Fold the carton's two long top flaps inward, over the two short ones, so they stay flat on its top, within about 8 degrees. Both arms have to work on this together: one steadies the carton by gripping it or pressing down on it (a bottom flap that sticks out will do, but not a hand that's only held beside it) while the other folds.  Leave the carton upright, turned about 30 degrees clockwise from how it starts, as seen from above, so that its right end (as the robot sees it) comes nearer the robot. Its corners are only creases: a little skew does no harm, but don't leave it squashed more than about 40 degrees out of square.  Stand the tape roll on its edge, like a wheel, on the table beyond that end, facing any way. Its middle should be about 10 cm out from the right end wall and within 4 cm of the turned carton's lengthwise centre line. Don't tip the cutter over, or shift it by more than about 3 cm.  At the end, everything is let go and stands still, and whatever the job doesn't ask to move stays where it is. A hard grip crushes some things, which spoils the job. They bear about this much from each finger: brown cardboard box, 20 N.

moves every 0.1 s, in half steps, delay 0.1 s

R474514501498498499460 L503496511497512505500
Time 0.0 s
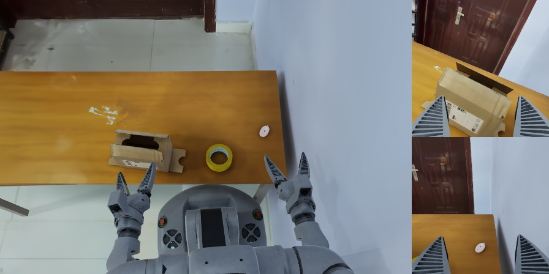C566 R562764353493533594600502507119e552726189 L435767343495535593593467518119e462727181

R446528501497496498460 L505494524494524510500
R450526503497496498460 L510484529498522508500e416554527
R450528503496496500460 L513480533500524507500e404550532
R441532505496496500460 L510488529497528512500
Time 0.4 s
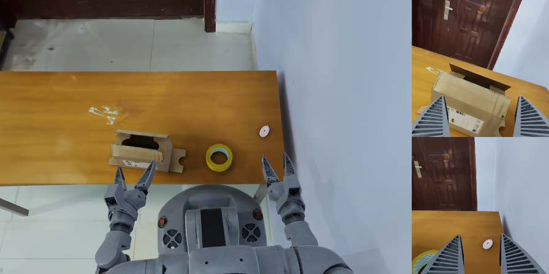C566 R553769353491535593600501509053e554727189 L435767346505539592596473507119e450736186

R451528504497496498460 L511488528497524510500
R451526504497496498474 L510486529497524510500
R441532502 L509486531496528511500
R450528503497498498500 L509486528498524511500e405518555
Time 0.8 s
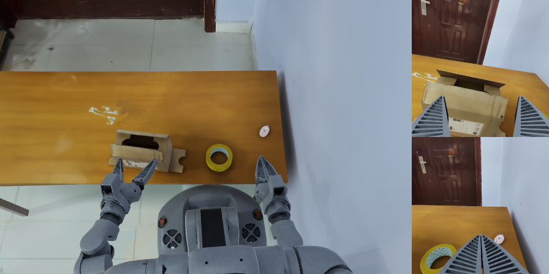C566 R541775353489538592599501511000e554729191 L436766351518543588597480490119e434745197

R450524505497496498500 L509486528498524511500e398500554
R442528507497496498500 L504492528495526513500
R450526505 L504492525496522511500
R450524505498494496500 L504488525497524510500e407466551
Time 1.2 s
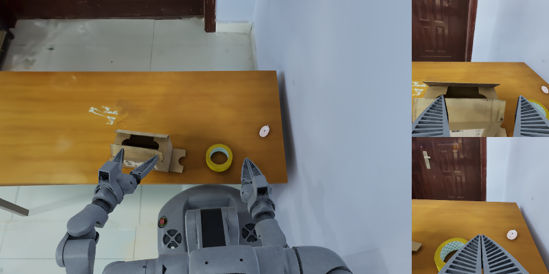C566 R530781354487541590599501514000e554733193 L438764356529547583596486474119e414746209

R440528506497492498500 L505490526496528511500e393444555
R449524507497492498500 L496492526497522512500
R449522507495488497500 L502488524496522511500
R439524505495480497500 L505488526496526511500e419424559
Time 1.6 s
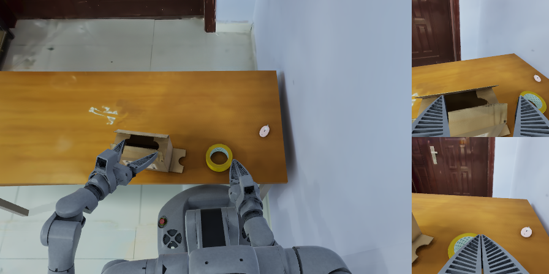C566 R519786354483543588598500519000e553738197 L438763361539552576591491459119e397738219

R446520505497482498500 L503490523496522511500e428420546
R445522507496482495500 L502496520496524511500
R433526507494478494500 L505496519496528511500
R447520508495480497500 L497492521497522512500
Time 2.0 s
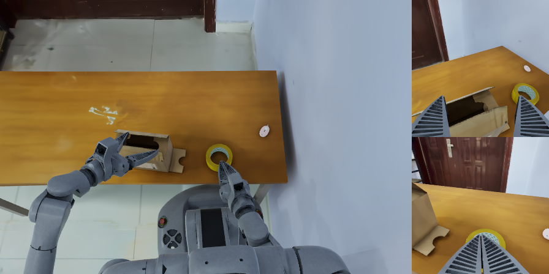C566 R507791355472547583595499532000e554745203 L440761365548558566582495444119e384724230

R447518508497482498500 L497492521496522511500e466424554
R438522507495480497500 L496494523495526513500e469416560
R443520506495482497500 L496494519497522512500
R447518510498482496500 L491492518499522513500
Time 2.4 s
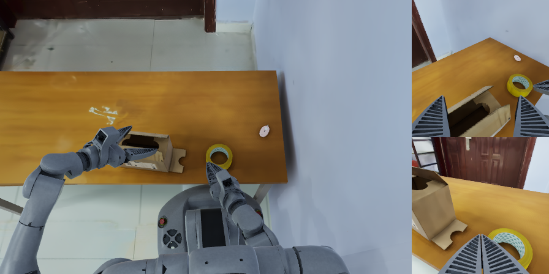C566 R497795355462551578590500544000e555751210 L440761367554563555573497432119e378711240

R437522509496478495500 L495494516496526514500
R447518508496480495500 L491492518497520512500
R447518510497480498500 L489490519498520515500
R438526510495478497500 L493494516497524521500e504432560
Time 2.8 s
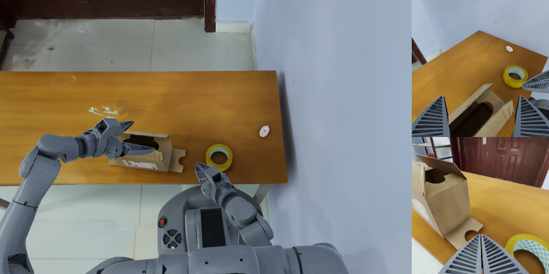C566 R484800357452554569582499557000e555759222 L440761370557570543560501420119e376697251

R447520508495482497500 L493486516499518518500e505448550
R452522511496484495500 L486464531505520519500
R443534510496482495500 L487480522500526523500
R462524510497488498500 L487462530506520517500e497514547
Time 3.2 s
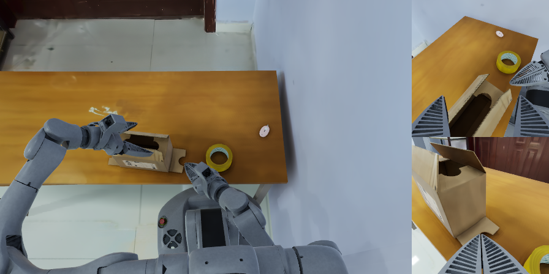C566 R475804358446558562575500566000e555764233 L440766369555578532549501413119e376688260

R468524511497488498500 L492456533505524519500e500526558
R463532511495486497500 L500468523501524517500
R471526510498488496500 L502464524506516510500
R485524505499494497500 L500480516503516511500
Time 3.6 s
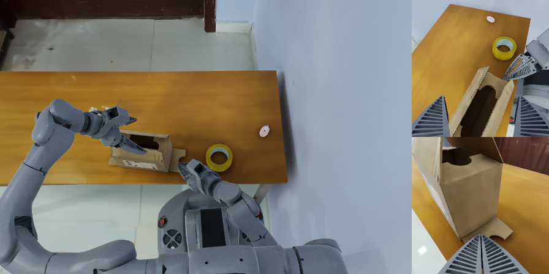C566 R467812360442561554568500573000e554766242 L437763372547586522533506406119e377691272

R493528500e493498496 L494498506498520515500
R494526499e492498490 L493478516502518513500
R500520500 L487462525507510509500
R502516501 L489466522503516514500
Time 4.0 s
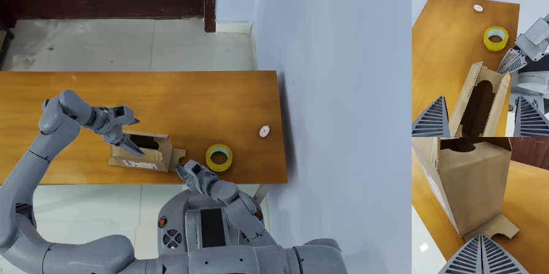C566 R465817360441562552566500575000e553767244 L436766371541590513521504402119e378685280

R502514504 L489488510498524520500
R503510502 L490464524505520515500e514430532
R503508502 L487458530509522517500e520426533
R503510502 L488466528506522517500
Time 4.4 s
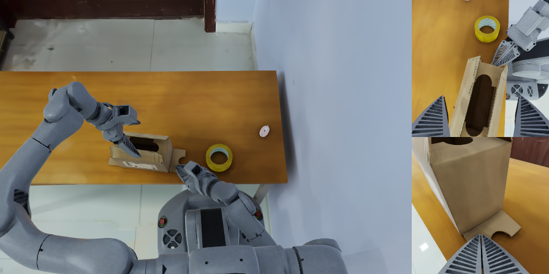C566 R465819360441562552566500575000e553766243 L434768369534594503508501400119e380675286

R503510502 L494466529507520516500
R503506502 L493480519501520517500
R504504500 L491490511499522518500
R504504500 L496482514501520514500
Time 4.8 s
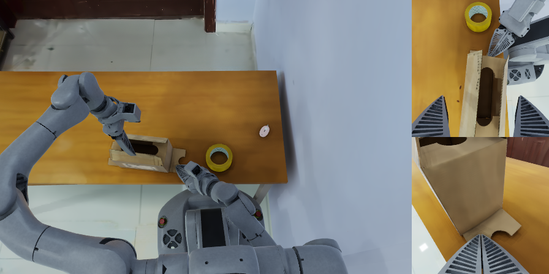C566 R465819361441561553566500575000e553766243 L432767371522597499494500400119e385665293

R504504500 L503486511500512507500
R504504500 L505490508
R504504500 L504496500
R502504501
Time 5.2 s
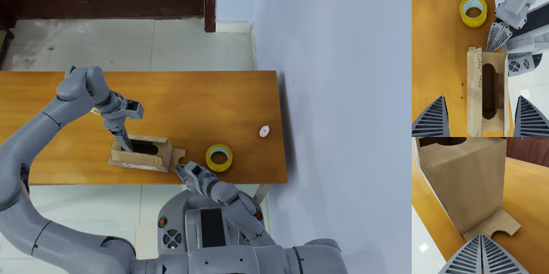C566 R465820361441561553566500575000e553766243 L431765373517598498487500401119e389659297

R502504501
hold
hold
hold
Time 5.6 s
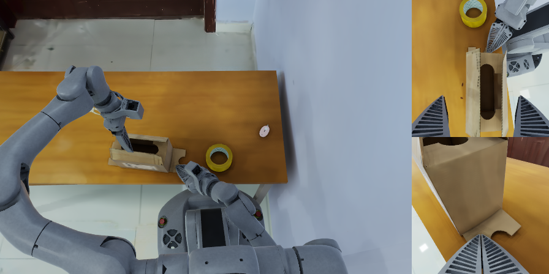C566 R465820361441561553567500575000e553766243 L431765373517598497487500401119e389659297

hold
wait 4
R503506499
R503508499
R503508499
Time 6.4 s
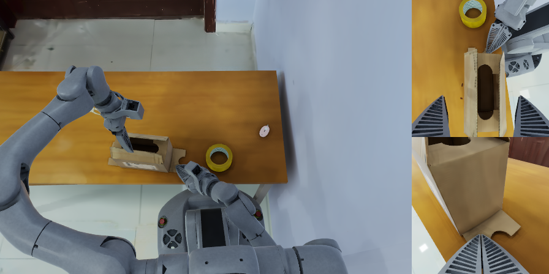C566 R465820361441561553567500575000e553766243 L432765372518598497486500401119e389659297

R503506499
R503506499
R503506499
R504506498
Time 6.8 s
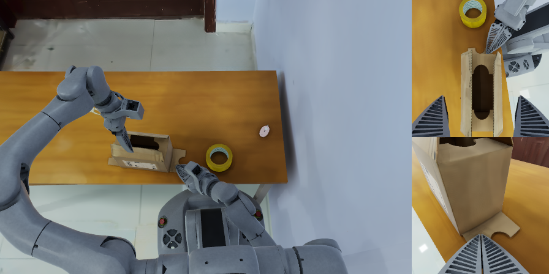C566 R465820361441561553567500575000e553766243 L432765372518598497486500401119e389660297

R504506498
R503506499
R503506499
R504506498
R504506498
R503506499
R503506499
R504506498
R504506498 L499530502500498500492
R503506499 L498558503502498501492
R503504499 L499568502
R504504498 L495542501
R504504498 L495530501499498502475e510490511
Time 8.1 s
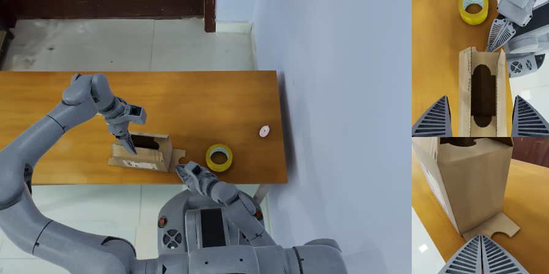C566 R465820361441561553567500575000e553766243 L432774373518598498487500401110e389662298

R503504499 L492530505500498500475e513486513
R503504499 L498514515504500500467
R504506498 L498514511502500501478
R504506498 L498518503500500500467
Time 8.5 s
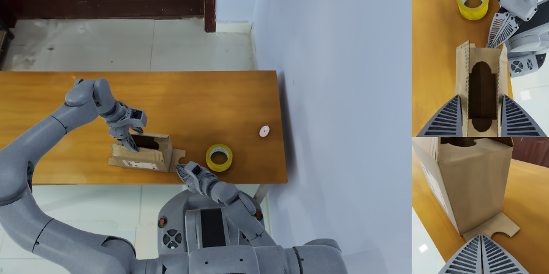C566 R465820361441561553567500575000e553766243 L432780373518598497488500401064e391661300

R503504499 L499522502500500500478
R503504499 L497516501502500501492
R503504499 L497514501e510488506
R501504498 L496516502e511486509
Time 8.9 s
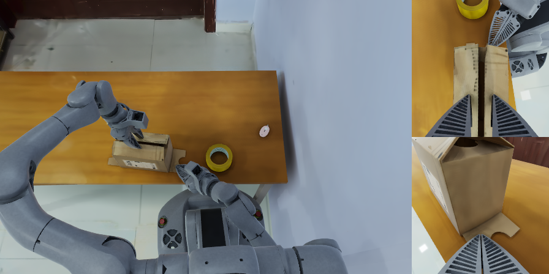C566 R465820361441561553567500575000e553766243 L432782373518598497487500401035e391662301

R501504498 L499502513
R503504499 L498506508
R503504499 L498510503
R501504498 L499512502
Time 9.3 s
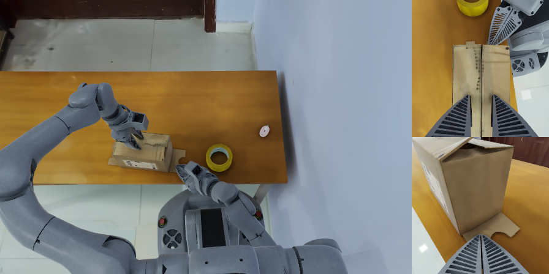C566 R465820361441561553567500575000e553766243 L432785373517598498487500401035e393661302

R501504498 L499514502e509494508
R503504499 L496510502e509492508
R500500500 L500500500
L500500500500500500500
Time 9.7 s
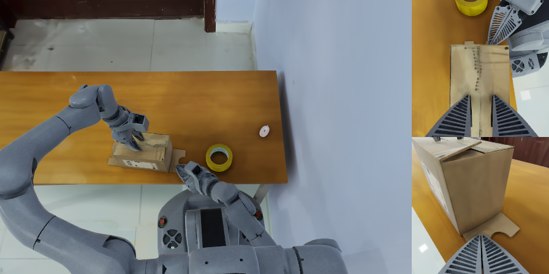C566 R465820361441561553567500575000e553766243 L432786372518598497487500401035e393660303

L493498500
L493492503
L494494506
L495498504
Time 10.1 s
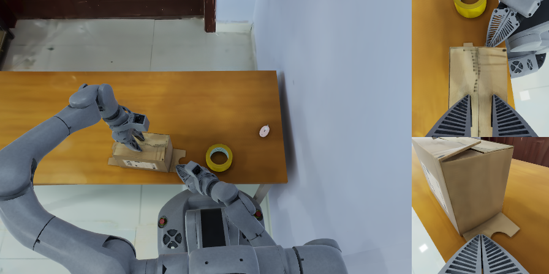C566 R465820361441561553567500574000e553766243 L433785371518598497487499401035e393661303

L495498504
L495498504
L495500504
L497500505
L498500503
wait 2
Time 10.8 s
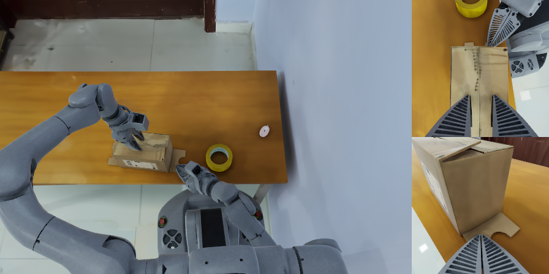C566 R465820361441561553567500574000e553766243 L432785372518598497487499401035e393661302

hold
L501496505502500501526
L506490510503498502526
L507490509502500501540
L505494503500500500540
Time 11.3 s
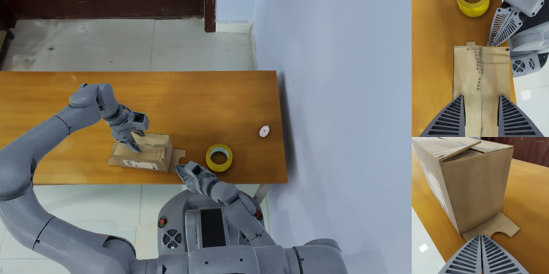C566 R465820361441561553567500574000e553766243 L432784373517599498488500401058e393660302

L504498500500500500540
L505498499500500500530
L505498499501500498517
L503498499501500498506
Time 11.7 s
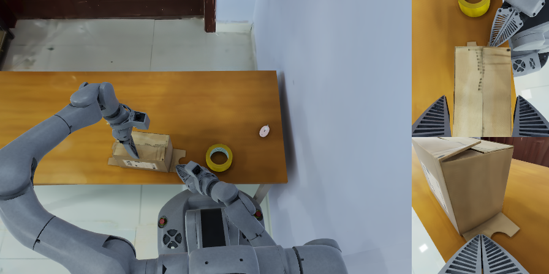C566 R465820361441561553567500574000e553766243 L432784373517599499488501401116e393660303

hold
hold
hold
L503510499
L502518501
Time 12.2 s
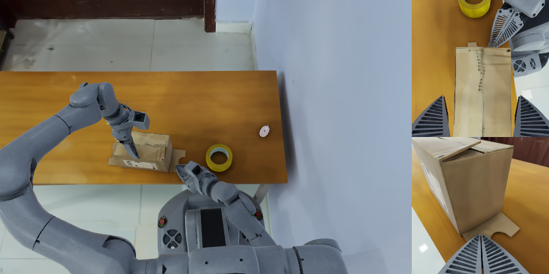C566 R465820361441561553567500574000e553766243 L433784373517599499488501401119e393660302

L499520497e512498512
L499518497e512496512
L500506507
L501508503
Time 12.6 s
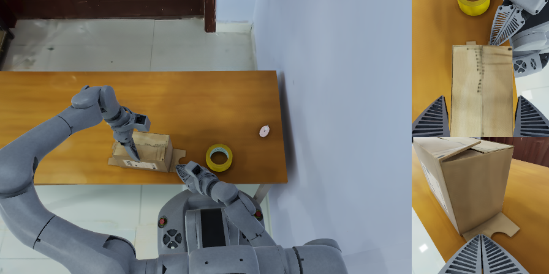C566 R465820361441561553567500574000e553766243 L433787373517598499488501401119e394660304

L500512500
L500512500
L498514499
L499510497
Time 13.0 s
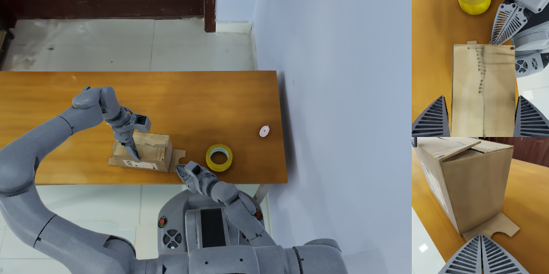C566 R465820361441561553567500574000e553766243 L433789374517598499488501401119e395660304

L499506497
Le508494507
Le508494507
L500496507
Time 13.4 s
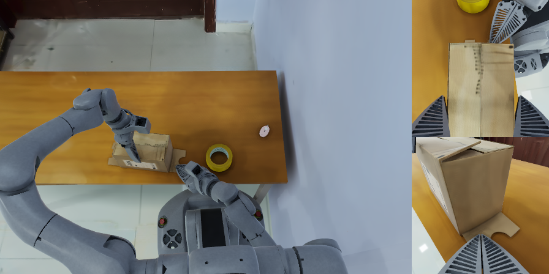C566 R465820361441561553567500574000e553766243 L433790373517598499488501401119e395660305

hold
hold
hold
hold
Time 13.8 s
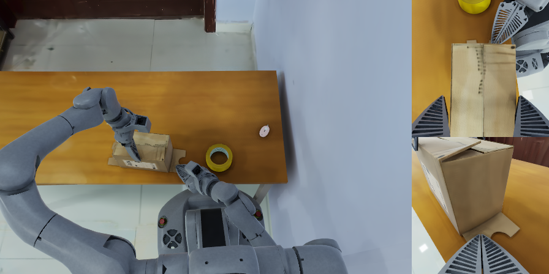C566 R465820361441561553567500574000e553766243 L433790373517599499488501401119e395660305

hold
hold
L502500497497500501500
L504502493
L505504491
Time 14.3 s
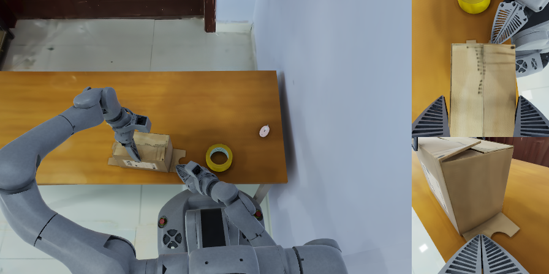C566 R465820361441561553567500574000e553766243 L433790373517599498488501401119e396660306

L502502492
L500502496
hold
hold
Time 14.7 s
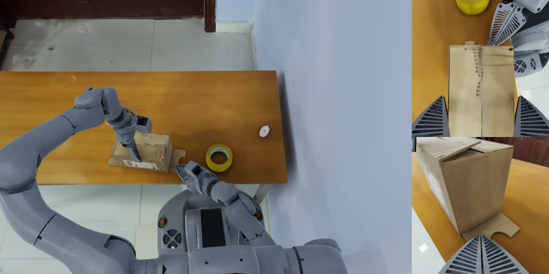C566 R465820361441561553567500574000e553766243 L434790373517599498487500401119e396660306

hold
L498502499498500499492
L498502499498500499492
hold
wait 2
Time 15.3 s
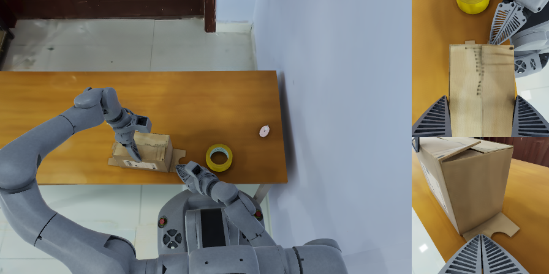C566 R465820361441561553567500574000e553766243 L433790373517598498488500401112e396660306

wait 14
R504474498
R508448495
R517432499503502502520 L501498498
R532432501503506502520 L501496498
R537446496502508501514 L501496498
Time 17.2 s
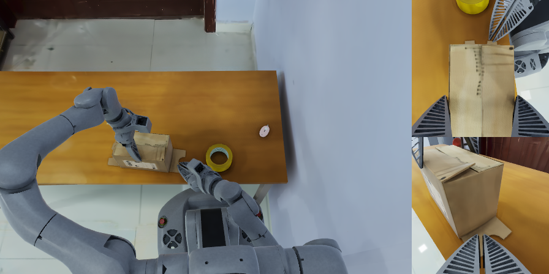C566 R469811360443562554568500573011e554766243 L433790372517598497488499401112e396660306

R548470501500512500538 L502480501
R563488507498516499537 L501466503
R549496508500512500518 L499470506
R546494509500512500500 L507480516503512499500
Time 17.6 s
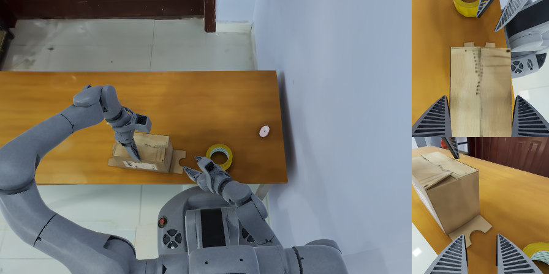C566 R480807361448563558575500566053e555765239 L434787372517598496487499401112e396658305

R560492512500516500500 L513486524503526499500e530488525
R548492510500512500500e484490476 L510492522502524501500e531488526
R543496507500512500500e483490478 L512490523502522501500
R539492505499512502500 L514492523502522501500
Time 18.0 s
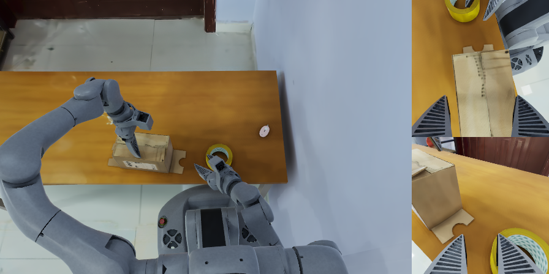C566 R492807363455564562581500559053e554764235 L436785374517598494473499404112e400657309

R540490507500510500500 L509498520502520501500
R525492505500506500500 L505500515502514501500
R510494503 L506502517502520501500
R501494503e485494491 L510502522502524501500e536500529
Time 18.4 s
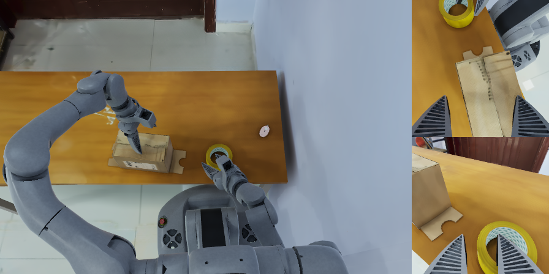C566 R498807364459565564584500554053e553763232 L439784377517598492461499408112e404658312

R498492503e482494491 L511504521502522501500e541498529
R492490502 L510498515502514501500
R493490503 L509498512502510501500
R493492503 L507502511502510501500
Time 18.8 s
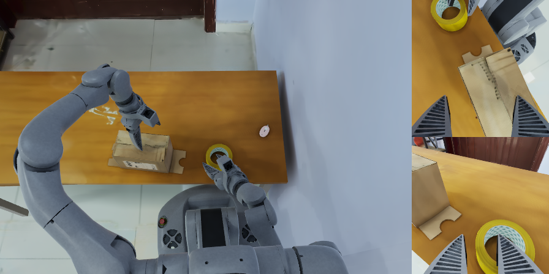C566 R499807364460565564585500553053e551763232 L440784380515598490450499413112e410658317

R493492503 L506502513502512501500
R496496502 L502504513502512501500
R497496501 L503504511502512501500e530500516
Re485494494 L503504511502512501500e534498518
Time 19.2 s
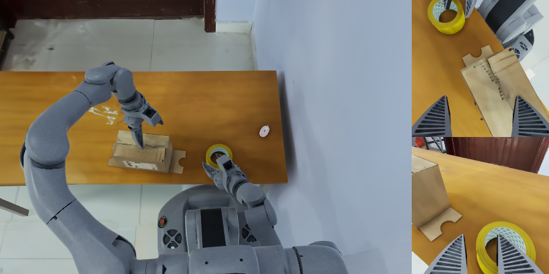C566 R499807364459564565584500554053e551763232 L442785381515598489444499417112e412660319

Re482494491 L509494517503510499500
R495502497 L505494512
L501498505
L502498504
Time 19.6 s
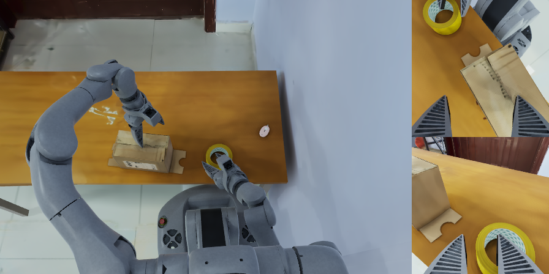C566 R498806364459564565584500554053e549762231 L442786382514598488439499421112e416660321

L502498504
L502498504
L502498504
hold
hold
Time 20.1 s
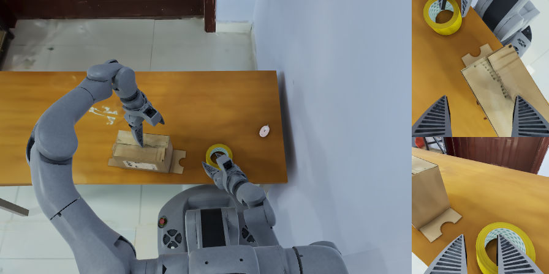C566 R498806364459564565584500554053e548762231 L443786383514598489439499421112e416659321

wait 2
R500500500500500500506 L490496489500484500509
R500500500500500500506 L481492477500470500509
L473490475502464501506
L475488476502462501500
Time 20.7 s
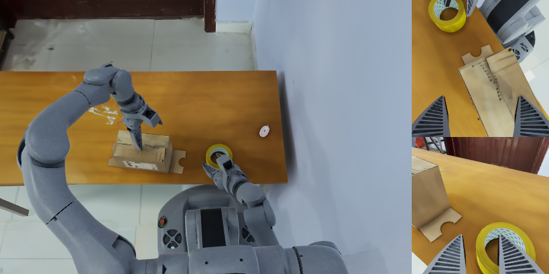C566 R498806364459564565584500554058e548762231 L441785380515598491450499413119e413657318

Re485494494 L483490485500478500500
Re484494493 L484494488500480500500
L484500484500476500500e488482481
L482500483500478500500e489482479
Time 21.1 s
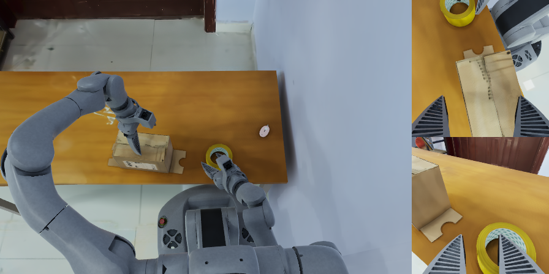C566 R498806364459564565584500554058e547761230 L438784377517598493464500407119e408653313

L490494494502488501500
L491498495499490502500
L492500490499488502500
Re484492493 L488502488500486500500
